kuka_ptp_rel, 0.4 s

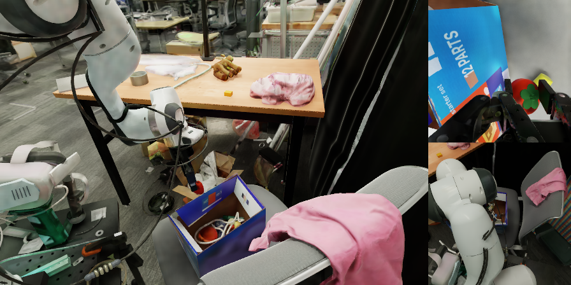R joints 40 43 1 -116 -32 149 66, 432 333 -188, 11 -26 -96, -4 96 -27, 35. Camera 370 -303 424, 19 80 -57, 96 -28 -7

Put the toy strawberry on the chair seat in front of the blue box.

PTP_REL {A1 1.56, A2 8.57, A3 -1.83, A4 5.94, A5 2.39, A6 1.65, A7 6.93}
GRIP(0.0)
